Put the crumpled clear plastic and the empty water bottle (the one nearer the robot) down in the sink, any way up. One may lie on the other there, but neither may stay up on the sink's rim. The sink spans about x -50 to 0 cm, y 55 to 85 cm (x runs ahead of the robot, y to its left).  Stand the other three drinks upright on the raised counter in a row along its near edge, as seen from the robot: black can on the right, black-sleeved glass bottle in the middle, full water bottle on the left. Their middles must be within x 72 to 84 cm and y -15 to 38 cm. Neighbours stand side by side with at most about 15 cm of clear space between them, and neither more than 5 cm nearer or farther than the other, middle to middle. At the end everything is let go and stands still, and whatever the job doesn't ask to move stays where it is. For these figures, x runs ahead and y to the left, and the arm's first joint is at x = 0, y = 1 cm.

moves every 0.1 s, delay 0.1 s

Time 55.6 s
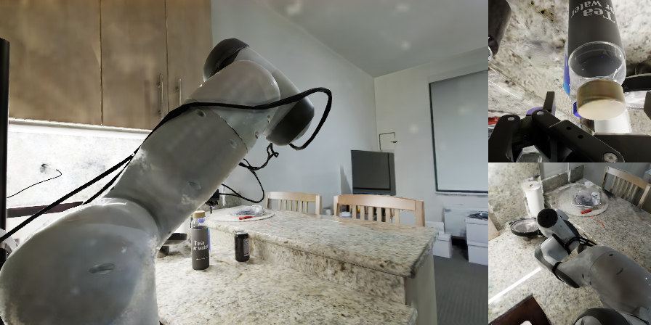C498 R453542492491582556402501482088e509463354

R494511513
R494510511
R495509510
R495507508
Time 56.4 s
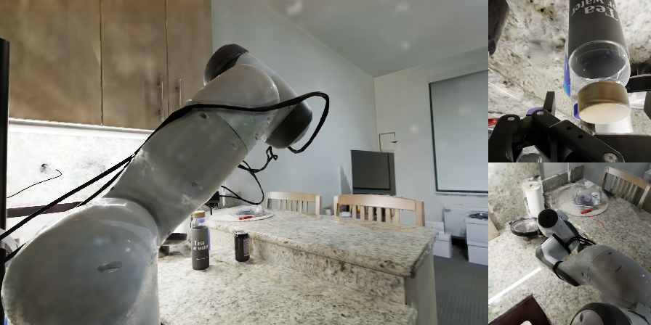C498 R452544494491582556402501482088e509464356

R497504505
R498502503
hold
hold
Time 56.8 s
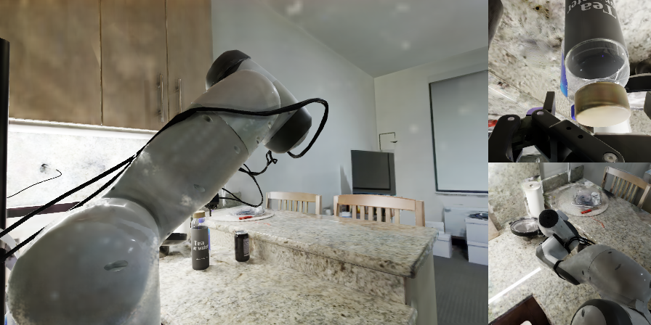C498 R451545495489582556402500482088e509466358

hold
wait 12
R501500498
R501500498
hold
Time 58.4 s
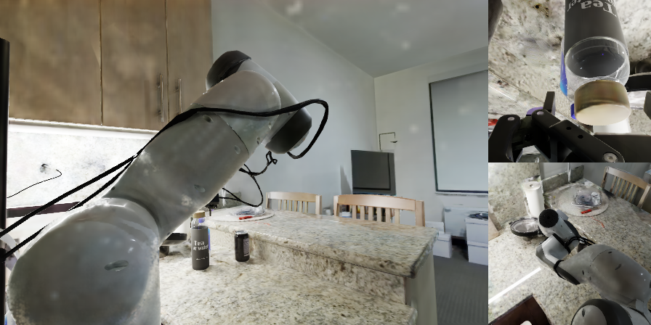C498 R451545496489582556402500481088e509466358

R501501498
R501501498
R501501498
hold
hold
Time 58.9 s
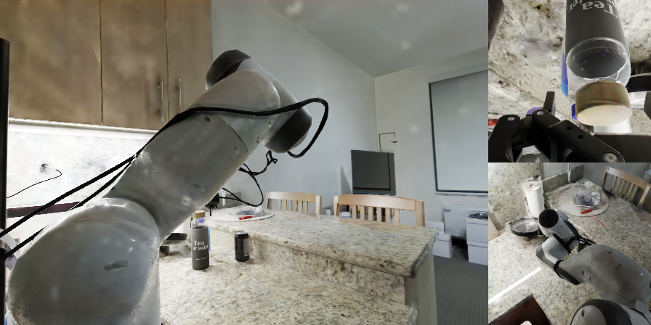C498 R451545495490582556402500481088e509466358

hold
hold
hold
R499500500500500501460
R499500500500500501460
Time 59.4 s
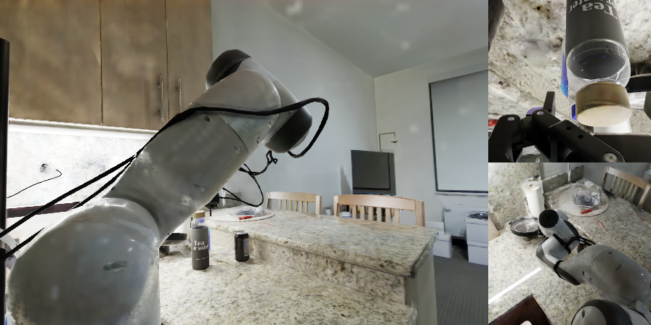C498 R451545495490582556402500481087e509466358

R500500500500500501460
R500500500500500501460
R499500500500500500460
R499500500499500500460
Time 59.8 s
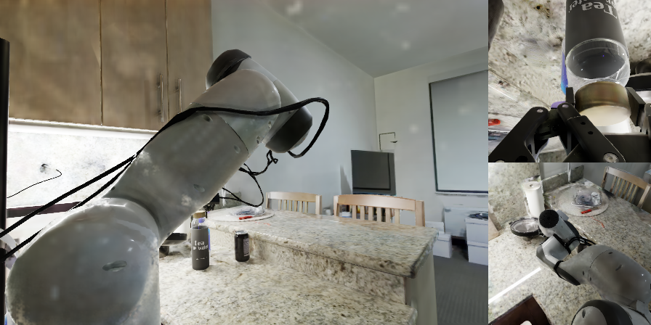C498 R451545495489582557402500481052e509466358

R500501500499500500460
R500501500499500500460
R500501500499500500460
hold
